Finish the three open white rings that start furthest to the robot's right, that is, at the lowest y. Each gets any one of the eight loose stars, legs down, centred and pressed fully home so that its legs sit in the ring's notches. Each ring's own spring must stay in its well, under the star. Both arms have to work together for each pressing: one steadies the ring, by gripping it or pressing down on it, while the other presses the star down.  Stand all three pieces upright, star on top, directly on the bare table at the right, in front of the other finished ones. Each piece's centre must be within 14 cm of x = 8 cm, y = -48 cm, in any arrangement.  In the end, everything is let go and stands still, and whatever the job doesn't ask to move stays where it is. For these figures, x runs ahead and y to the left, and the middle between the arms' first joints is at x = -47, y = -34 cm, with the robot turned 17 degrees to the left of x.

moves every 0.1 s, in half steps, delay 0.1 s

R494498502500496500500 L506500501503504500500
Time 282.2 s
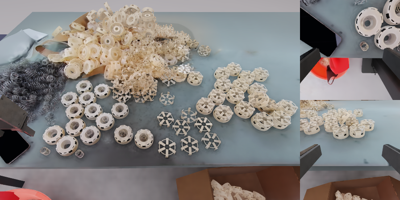C555 R613609280497539592600501503080e630583131 L402604295499600504600501503080e397584236

R489492506500492500500 L512500503503508500500
R468480518502476499500 L536498507512524498500
R446468528502460499500 L561496512520540497500
R432460537502446496500 L580498513526550494500
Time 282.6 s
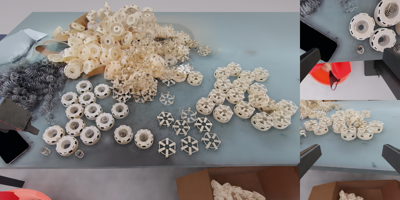C555 R607607282484539591599503516080e642581137 L407603297501599512600501491080e396585235

R426452542501440494500 L589498515529558492500e481520467
R426454542492438486500e654454682 L590498513527560489500e479518468
R427450546486438483500e599470700 L590498513527558486500
R429440552480438475500 L591498514525558480500
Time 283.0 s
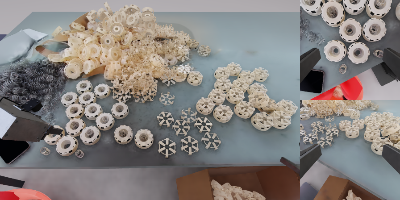C555 R589601288448546572582504557080e673575169 L426602302518593531586501449080e394588229

R429440552474438464500 L590498513521558478500
R423424564480440459500 L588498514520558477500
R415426563482440458500 L588498514517558473500
R417428559490446462500 L577498513511550476500
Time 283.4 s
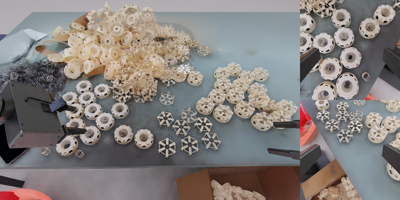C555 R575594295441574531549503587080e668574219 L447600305548582532553501415080e392590225

R420434551494450464500 L571498512507546477500
R444460529497466477500e398458613 L547498511505532483500
R467470519501482489500e427486553 L522498508501514492500
R481488505499492496500 L510500500499506496500
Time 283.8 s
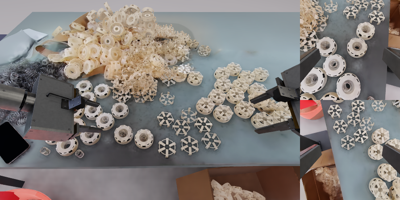C555 R563584303453588510520500598080e647564254 L459600308567572520527501404080e391588228

R494496502
hold
hold
hold
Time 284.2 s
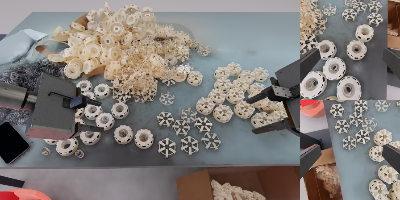C555 R561584303454588508518501598080e643565256 L460600308568571519526501403080e391588229

hold
hold
R493504498500502500490 L507506499500504500500
R485510497501504502490 L514510499499508498500
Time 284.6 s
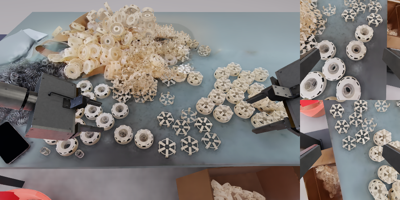C555 R561584303454588508518500598077e643565256 L460600308568571518525501403080e392587229

R447534491501510502500 L549530494501528494500
R416558485498516501500e431556481 L581550492502544490500
R388576475500516503500e408570471 L599562490498552488500
R367586471499520506500 L610570486496558488500
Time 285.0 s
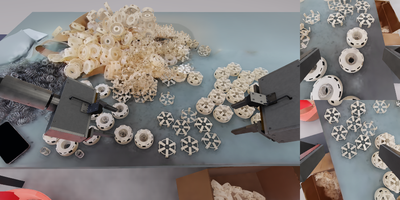C555 R549592303455588515528498596071e635571254 L472609306574567501500501400080e396585234

R366590467498520504500 L586554492497544490500
R368590467498520501500 L559544496496530495500
R392584474498516501500 L533522499499516498500
R412578473500510503500 L514508502
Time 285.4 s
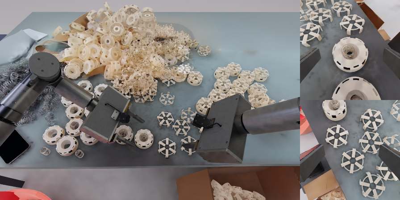C555 R522610298456587523544499590071e617582247 L488620304575562477470500405080e407577246

R452558482498506501500 L504504499
R479542486e482520474
R495520497e492512483
R498508494
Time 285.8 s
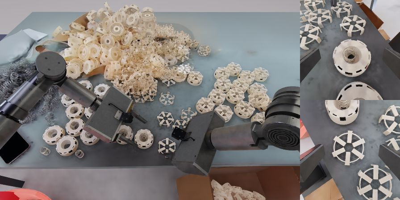C555 R514621296456587524548500588071e610587242 L490621305575562476470500405080e408576247

R499502498
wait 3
R497506500 L500508500
R496512498 L502516499
R497510497 L503510497
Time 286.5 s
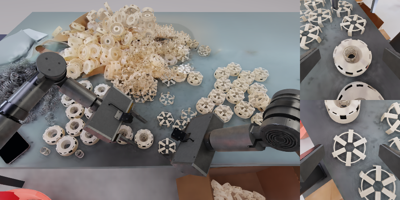C555 R513622296456587524548500588071e610588241 L490622305575562476470500405080e408576247

R497512497 L503510497
R497514500 L502516499
R499516498 L500518497
R499516498 L500518497
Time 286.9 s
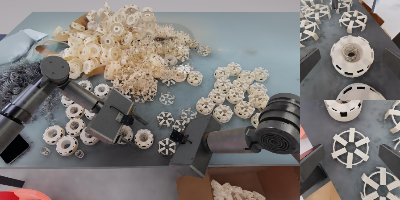C555 R513624296456586524548500588071e610589240 L490625304575562476470500405080e409577247

R500516500 L500518500
R500514500 L500516500
R502510499 L500512500
R502506499 L500506500e491496505
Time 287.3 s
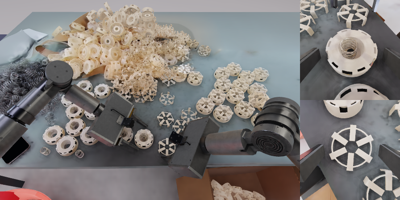C555 R512627296456586524548500588071e610589239 L490628304575562476469500405080e409577247

R500504500500500500475 L500502500499500498477e488496504
R500502500500500500475 L497502500500500500477
R500500500500500500491 L500500500500500500492
R500500500500500500491 L499500498500500500494
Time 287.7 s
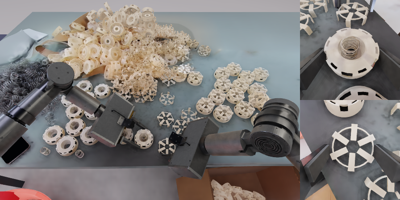C555 R512628295456586524548500588056e610590238 L490629304575562476469500405063e408576247

R499500498500500500491 L500500500500500500494
L500500500500500500494
L500500500500500500504
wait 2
R500492500
R500484500
R482460507500496500490
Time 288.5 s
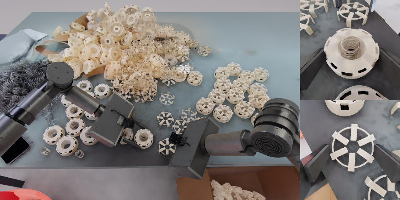C555 R513628295456587524548500588056e609589239 L490629304575562476470500405063e408576247

R466442512
R432452524501492502490
R407474531501486502490
R413490526501488502490
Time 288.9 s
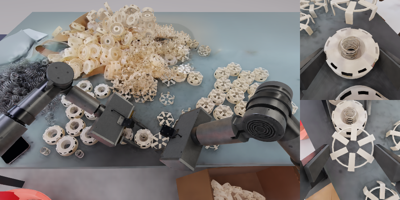C555 R503620298455587521543501590056e602585245 L490629304575562476470500405063e408576247

R431500519500492500490
R462502510
R484498503
R496498501
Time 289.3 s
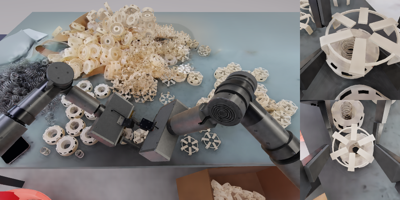C555 R491620301454587519539501592056e591580249 L490629304575562476470500405063e408576247

hold
Re497506493
Re497506493
hold
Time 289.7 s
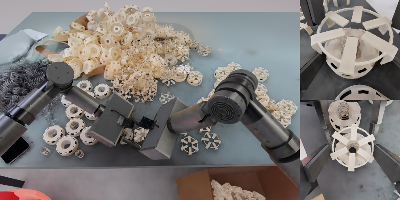C555 R492619303454587520539500592056e591580249 L490629304575562476470500405063e408576247

hold
hold
hold
R503504500
R504506499
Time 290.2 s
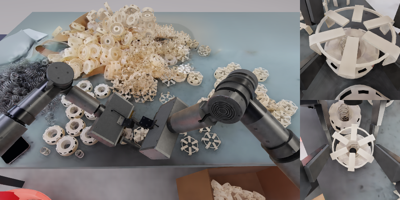C555 R491619302454587520539500592056e591580249 L490629304575562476470500405063e408576247

R504510499
R503514500
R503514500
R500514500
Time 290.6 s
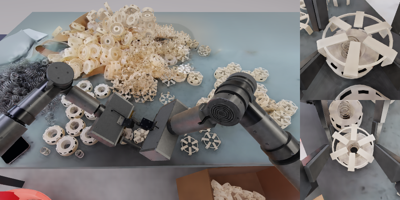C555 R492621302454586519538500592056e591581248 L490629304575562476470500405063e408576247

R500512500
R502512499
R502510499
R502510499
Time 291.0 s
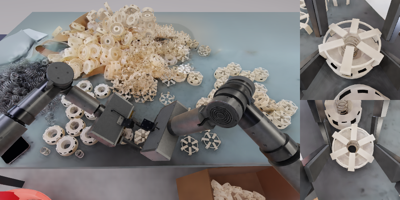C555 R492623303454586520539500592056e592581247 L490629304575562476469500405063e408576247

R500506500
hold
hold
hold
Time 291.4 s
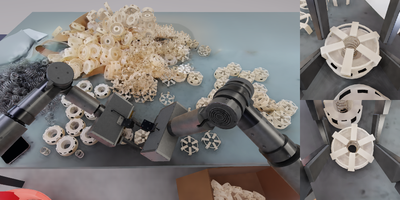C555 R492624303454586520539500592056e592582247 L490629304575562476469500405063e408576247

L500500500500500500514
R500500500 L500500500500500500514
R500498500 L498498501500500500505
R500496500 L497498503
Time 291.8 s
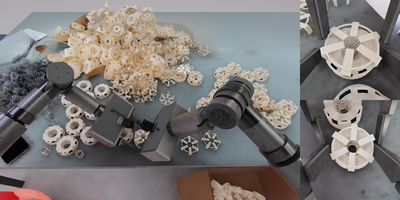C555 R492624303453586520539500592056e592582247 L490629304575562476470500405077e408576247

R510480500 L483486504
R517464499500498500490 L468474508
R550466501 L440460518
R585474504501496502490 L418450520500496500500
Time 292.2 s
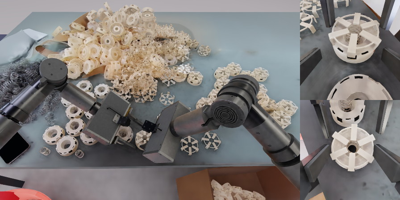C555 R495620301454587518537501593056e595582247 L485625305575562476469500405077e405576247

R615490503 L427470518
R633500503502498499490 L443492512501496502500
R637504505502496499490 L471504508
R639504504500496500490 L491510502
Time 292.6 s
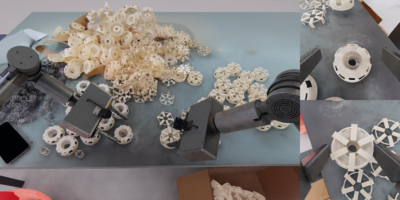C555 R518617301452586517534500594056e612584245 L473620308575562478472500404077e397574248

R643504503499498498490e596510464 L498508501
R643502503500498497490e593506459
R636502501500498500490
R639504501500498500490
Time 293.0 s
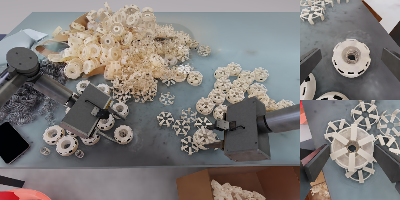C555 R546617301452586515530500596056e633585239 L472621308575562478472500404077e397574248

R642504501499498498490
R642502501500498497490
R642502501502498499490
R638504499499496498490
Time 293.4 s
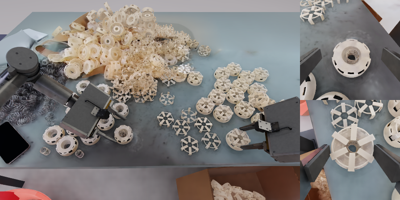C555 R574617301451586514526499597056e651582230 L472621308575562478472500404077e397574248

R640506498
R634506500500498500490
R610518499
R582528500499500498490
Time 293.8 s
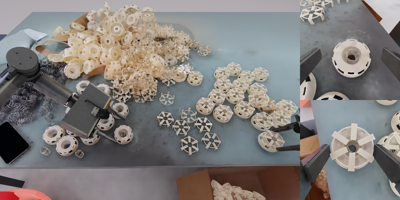C555 R601618301450586512522499597056e665578222 L472621308575562478472500404077e397574248

R544526498e506502485
R517522499e495508491
R503512500
R499506498
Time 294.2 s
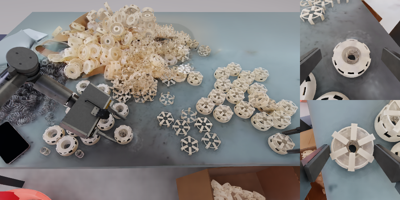C555 R610623301451586511522500597056e668577218 L472621308575562478472500404077e397574248

hold
hold
hold
hold
R500500500500500500518
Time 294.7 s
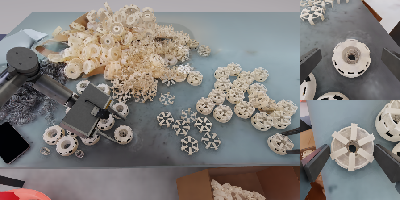C555 R610624301451586511522500597056e668577218 L472621308575562478472500404077e397574248

R500500500500500500518
R500498500500500500507
R500496500
R491478502
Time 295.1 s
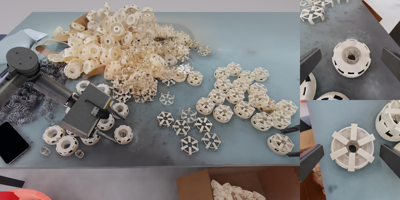C555 R610624301451586511522500597074e667577218 L472621308575562478472500404077e397574248

R483460501500504500500
R447464504502512499500
R414472505502516499500
R383484504501520502500
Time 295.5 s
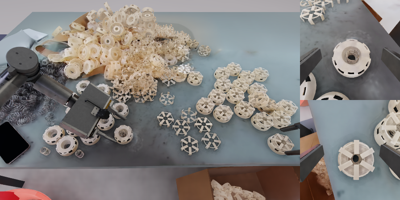C555 R602618300453587514529501596074e665578220 L472621308575562478472500404077e397574248

R369494506501522502500
R362498501501522502500
R359496503501522502500
R366502502501520502500
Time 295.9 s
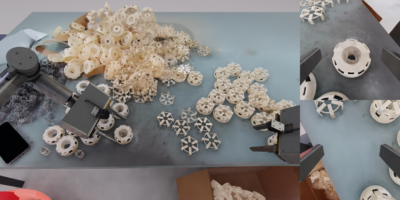C555 R577617302457587523547500588073e651585226 L472621308575562478472500404077e397574248

R369506503501520502500
R402518499501514502500
R435526499501508502500e442522495
R468520495e465516492
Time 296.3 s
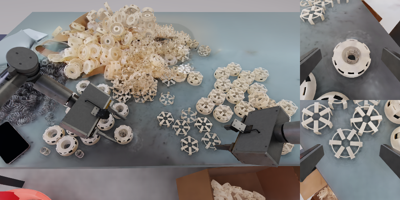C555 R554620303460586530558499581073e635590230 L472621308575562478472500404077e397574248

R486510496
R496504498
hold
hold
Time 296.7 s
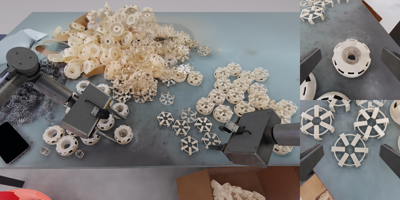C555 R551621303460586530559500581073e632591229 L472621308575562478472500404077e397574248

hold
R499508498 L497508500
R496514498 L496514501
R496516498 L497518500
R496518498 L497518500
R499518498 L499518498
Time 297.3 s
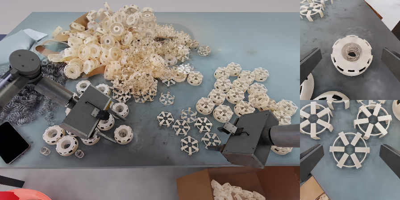C555 R551624303460586531560500580073e632592228 L471624308575562478471500404077e397574248

R500518497 L500518500
R500516500 L500516500
R500514500 L500514500
R499510498 L500510500
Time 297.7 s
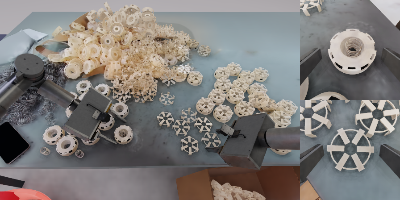C555 R551627303460586530560500580073e632593227 L471627308575562478471500404077e398574248

R500506497 L500506500
R502502499500500500477 L500502500500500500480
R500500500500500500477 L500500500500500500480
R500500500500500500489 L502500499500500500493
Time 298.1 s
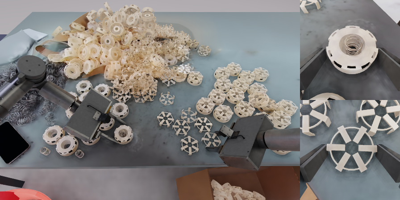C555 R551628303460586530560500580062e632593226 L471628308575562478472500404063e398574248

R500500500500500500489 L500500500
R500500500500500500489
hold
R500492500 L499500498500500500506
R500484500
R481462502500498500490
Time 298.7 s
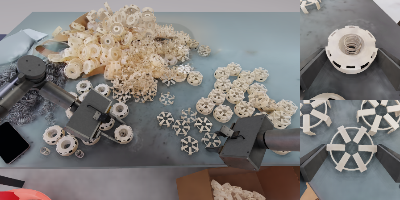C555 R551628302460587530560500580062e631593227 L471628308575562478471500404061e398574248

R465444505500496500490
R427452508501490502490
R397472509501486502490
R377486506500484500490
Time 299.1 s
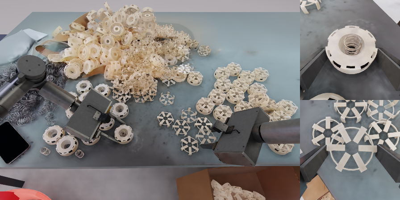C555 R541620303459587527556500583062e624591234 L471628308575562478471500404061e398574248

R370494507501484502490
R366494505501484502490
R370496504500484500490
R369494506500482500490
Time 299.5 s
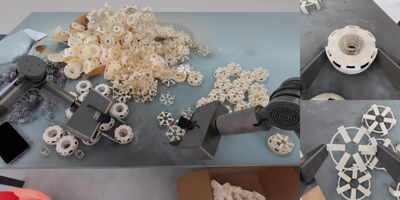C555 R515620304456587523546500589062e605587242 L471628308575562478471500404061e398574248

R367494504500482500490
R369498503501484502490e396460517
R373502502501484502490e398456513
R393500498498486501490
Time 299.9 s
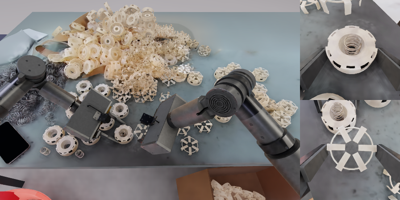C555 R488621306453587518535500594062e586579247 L471628308575562478471500404061e398574248

R418500500499490498490
R453498499
R483496498
R496498501
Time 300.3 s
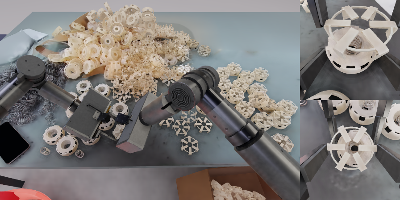C555 R474621306452587514529500596062e573572249 L471628309575562479472500404061e398574248

hold
hold
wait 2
R498502504
R497504505
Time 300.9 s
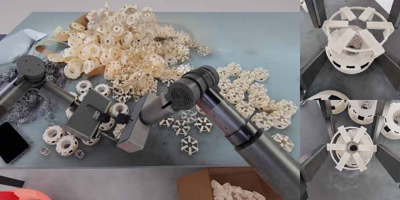C555 R474621306452587515530500596062e573572249 L471628309575562478472500404061e398574248

R497504505
R497506505
R500508503
R500510500
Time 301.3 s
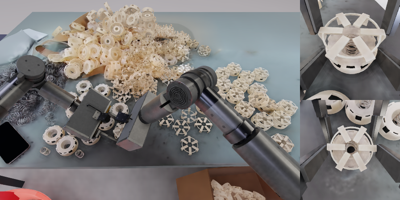C555 R474622308453587515530500596062e573571249 L471628309575562478472500404061e398574248

R500512500
R500512500
R502512499
R502510499
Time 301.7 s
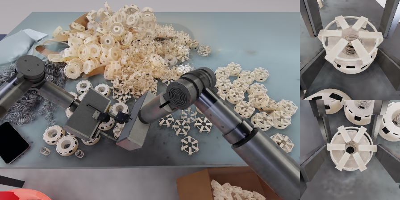C555 R473623308452586515529499596062e572571249 L470628309575562479473500404061e398574248

R500500500
R500500500
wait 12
R500498500
R500496500
R501486502
R501476502
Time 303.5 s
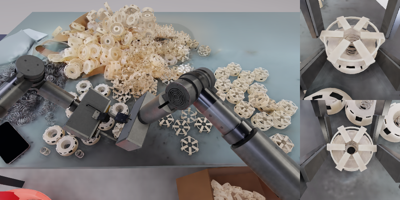C555 R473623308452587515529500596062e572571249 L470628309575562479473500404061e398574248

R501480502
R498488501
R500500500
R500506500
